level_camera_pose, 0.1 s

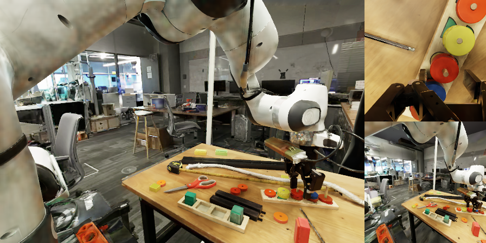R 376 360 533, 0 100 -1, -13 0 99, 50. Camera 395, -1 21 98, 100 3 0
R594590383500600499487500599050

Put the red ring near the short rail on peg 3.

R594590383500600500487500599050
